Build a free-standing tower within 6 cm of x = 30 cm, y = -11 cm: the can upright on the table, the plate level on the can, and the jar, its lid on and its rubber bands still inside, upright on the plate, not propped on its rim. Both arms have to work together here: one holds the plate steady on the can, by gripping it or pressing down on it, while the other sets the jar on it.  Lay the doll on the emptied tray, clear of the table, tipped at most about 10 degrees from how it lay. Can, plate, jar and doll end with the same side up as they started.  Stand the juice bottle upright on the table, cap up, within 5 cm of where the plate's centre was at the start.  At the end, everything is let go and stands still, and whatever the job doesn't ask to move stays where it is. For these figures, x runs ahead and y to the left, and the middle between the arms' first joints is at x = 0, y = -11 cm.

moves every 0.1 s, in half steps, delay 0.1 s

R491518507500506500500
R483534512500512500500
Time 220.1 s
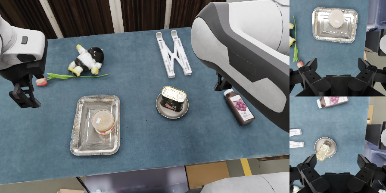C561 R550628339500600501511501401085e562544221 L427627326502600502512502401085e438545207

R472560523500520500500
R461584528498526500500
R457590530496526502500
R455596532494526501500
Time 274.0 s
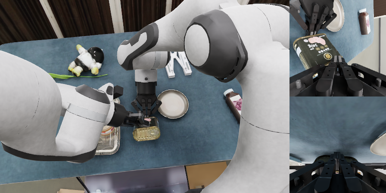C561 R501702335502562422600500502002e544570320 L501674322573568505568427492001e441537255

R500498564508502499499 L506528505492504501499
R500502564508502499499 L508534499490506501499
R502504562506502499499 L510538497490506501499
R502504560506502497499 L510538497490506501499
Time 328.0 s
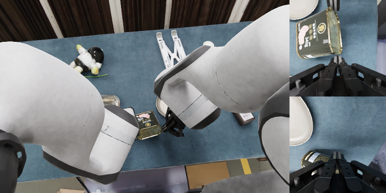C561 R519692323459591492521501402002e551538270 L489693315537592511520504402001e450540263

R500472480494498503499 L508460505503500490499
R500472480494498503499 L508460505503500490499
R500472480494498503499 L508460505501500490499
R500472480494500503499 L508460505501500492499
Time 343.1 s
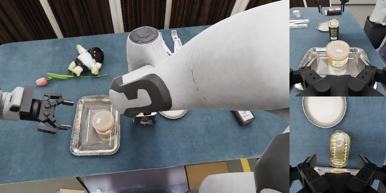C561 R499673341500600499515499401085e546537263 L435676330587549506507500400085e421544276

L504498500
hold
hold
hold
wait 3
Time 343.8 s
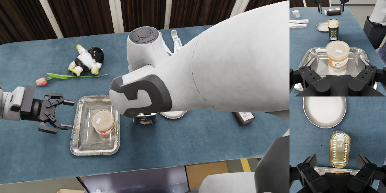C561 R500673341500600500515500401085e546537262 L436676330587549506507500400085e421544276

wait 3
R498518496500502500500
R498534496500504500500
R497560494500508502500
R493582493500510502500
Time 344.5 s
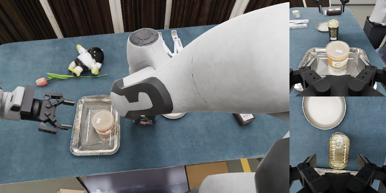C561 R501674341502600501515500401085e546537263 L436676330587549506507500400085e421544276

R484576494497510506500
R480580496493508507500
R480576502493508509500
R481560506493506507500
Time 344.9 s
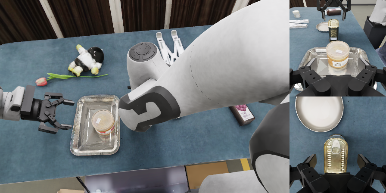C561 R502683339504600503513502401085e547538270 L436676330587549506507500400085e421544276

R481558508493506509500
R481554508493504509500
R479546510495504508500
R477536510495504508500
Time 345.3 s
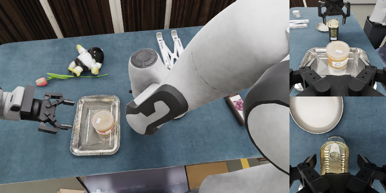C561 R503688339503600502512502401085e548540277 L436676330587549506507500400085e421544275

R475526510495506508500
R473520509495504508500
R473516509495504508500
R475516510495504508460
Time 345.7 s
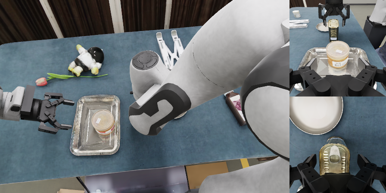C561 R502690339503600502511501401085e549541281 L436676330587549506507500400085e421544275

R477518506495504506460
R484518500495502506460
R492514497496502504460
R498508498498500502460
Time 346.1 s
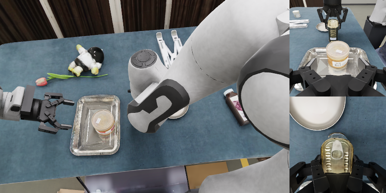C561 R500691340501600501510501401051e549542283 L436676330587549506507500400085e421544275

R503502494498500502460
R503502494498500502460
R503502494
R503502494
R503502494
R503502494
R503492494
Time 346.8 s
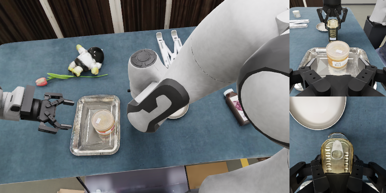C561 R500691340500600501510501400051e549542284 L436676330587549506507500400085e421544275

R501482494
R501474494
R503464492
R507464495
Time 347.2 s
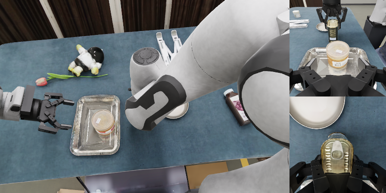C561 R499691340497600498509499400051e549542284 L436676330587549506507500400085e421544275

R512466499505498492490
R518468504505498490490
R520468504507498491490
R520466506507498491490
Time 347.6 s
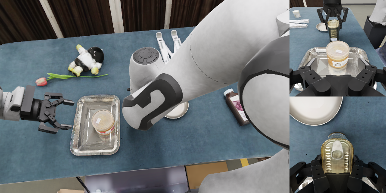C561 R497690339496600497509497400051e549542283 L436676330587549506507500400085e421544275

R520466506507498491490
R517468508507498493490
R513470509509498495490
R509478509506498497490
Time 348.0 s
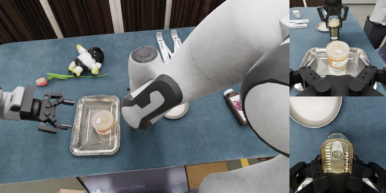C561 R499688339499600498510498400051e548541280 L436676330587549506507500400085e421544275

R507486507
R504494502
hold
R498504500
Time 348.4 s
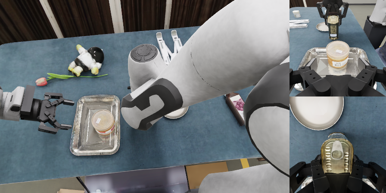C561 R500686339501600500510500401051e548540276 L436676330587549506507500400085e421544275

R496504502
R496504502
R494504501
R494504501
R494504501
R494504501
R494504501
R491504487
R487506471500502502490
R484506454
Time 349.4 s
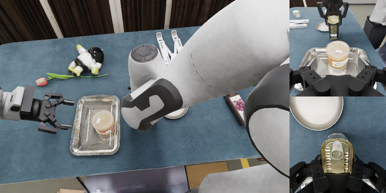C561 R500686339501600500510500401051e548539276 L436676330587549506507500400085e421544275

R483506444
R490502455504502500490
R494498459
R499494466506502499490
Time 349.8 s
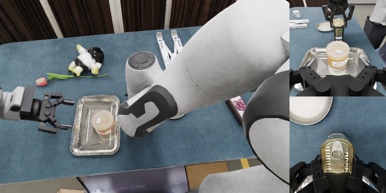C561 R497688331499600497509497400051e547539275 L436676330587549506507500400085e421544275

R501492468508504499490
R502490474508502499490
R502494478508502497490
R504496482508500497490
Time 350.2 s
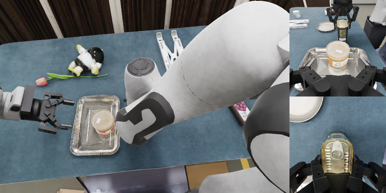C561 R496689327498600497509497400051e546539273 L436676330587549506507500400085e421544275

R503500486508502497490
R503504490508502497490
R503508492508502497490
R503508494508502497490
